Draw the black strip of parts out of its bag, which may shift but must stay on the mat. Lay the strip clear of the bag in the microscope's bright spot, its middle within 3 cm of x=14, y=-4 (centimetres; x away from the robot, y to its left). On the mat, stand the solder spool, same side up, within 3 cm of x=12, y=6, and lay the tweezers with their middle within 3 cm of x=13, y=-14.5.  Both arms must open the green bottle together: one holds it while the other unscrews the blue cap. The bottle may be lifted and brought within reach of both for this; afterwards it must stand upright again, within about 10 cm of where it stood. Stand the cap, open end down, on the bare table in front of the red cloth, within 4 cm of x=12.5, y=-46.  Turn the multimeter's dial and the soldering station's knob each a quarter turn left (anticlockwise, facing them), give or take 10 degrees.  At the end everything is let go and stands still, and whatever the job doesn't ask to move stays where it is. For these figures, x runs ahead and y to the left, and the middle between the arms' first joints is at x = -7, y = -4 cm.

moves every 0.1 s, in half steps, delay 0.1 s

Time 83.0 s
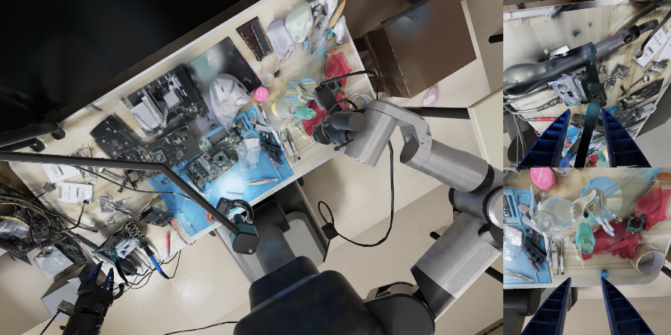C608 R582701220505600496587498550039e631608193 L415722106512589544456465583042e454640036

L524534481e511506492
L505506498
hold
hold
hold
L502506505499506502483
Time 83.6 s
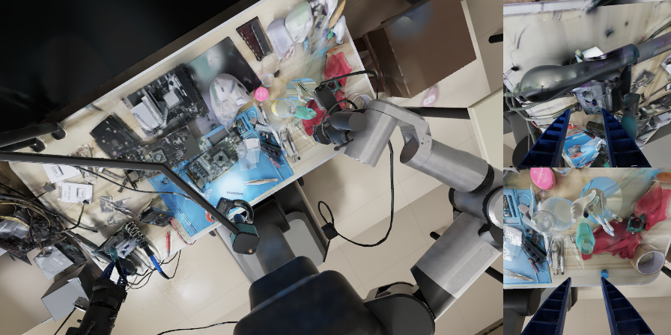C608 R582701220505600496587498550039e631608193 L420729101512590541454469583042e457642034

L500512509499510502483
L497514510497510501491
L498510508497506501500
L498510508499506502500
L499512506499506502500
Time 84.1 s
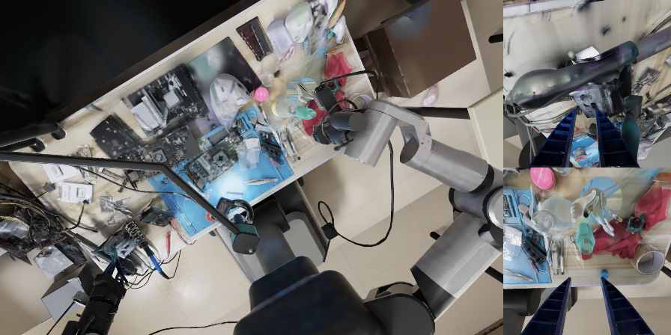C608 R582701220505600496587498550039e631608193 L420732103514591539460469587026e455643036

L499510506499506502500
L501510507499506502500
L500508504
L500506504500502500500
L500508504
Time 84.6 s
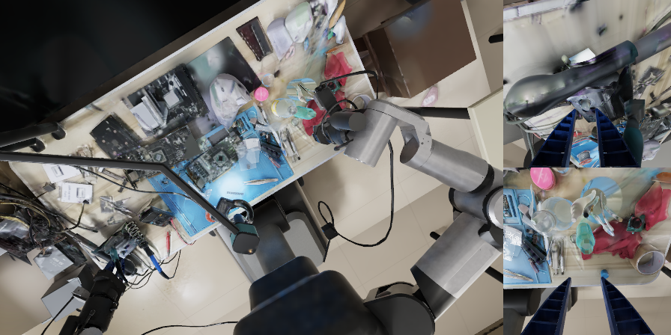C608 R582701220505600496587498550039e631608193 L420734104514592537465469588026e454645038

L503510504498502499500
L503510504
L500508504499502502500
L500508504
L502508505
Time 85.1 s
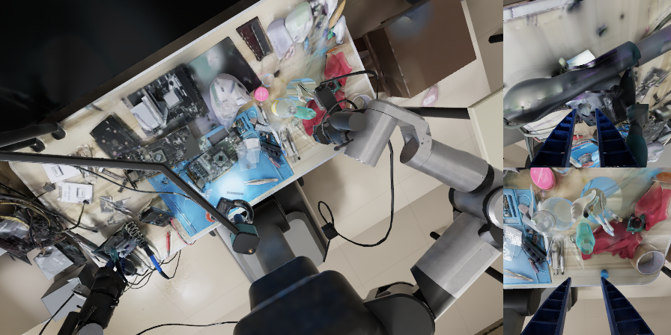C608 R582701220505600496587498550039e631608193 L420736105514592536466470589026e454646040

L502508505
L503510504
L503510504
L501506503
hold
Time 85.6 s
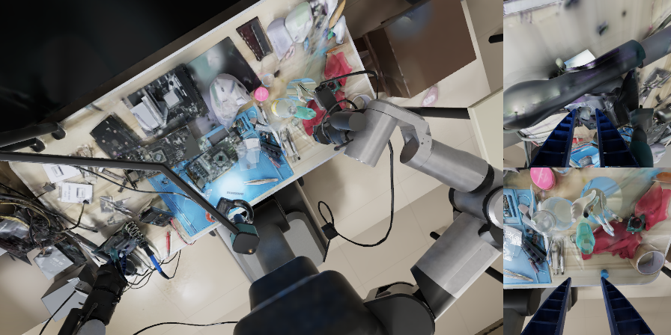C608 R582701220505600496587498550039e631608193 L420738106514592536467470589026e454647041

hold
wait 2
L500500500500500500495
L500500500500500500495
L500500500500500500490
L500500500500500500490
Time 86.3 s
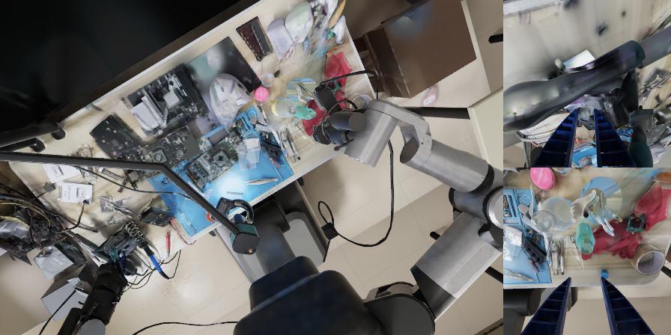C608 R582701220505600496587498550039e631608193 L420738106514592536467470589021e454647041

L500500500500500500491
L499498502500500500492
L499498502502500501495
L499498502502500501495
L499498502505484496505
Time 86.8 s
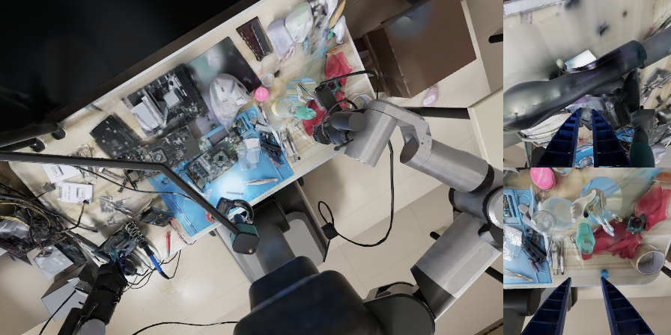C608 R582701220505600496587498550039e631608193 L420738106514592536467470589016e454647041

L499498502507468490500
L499498502507464490500
L500500500509464491500
L500500500509464491500
L500500500507464490500
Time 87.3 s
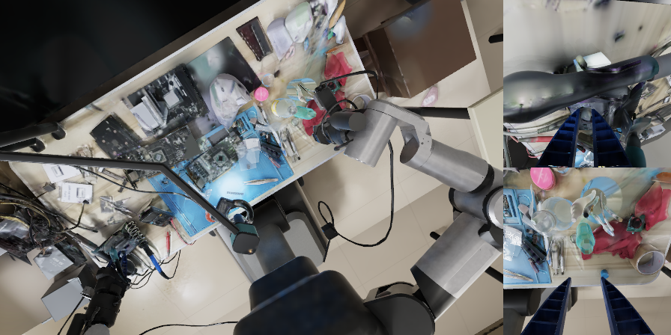C608 R582701220505600496587498550039e631608193 L420738106510589545441469574016e459649037

L500500500507464490500
L500500500509464491500
L501500498509464491500
L501500498507464490500
L501500498506464492500
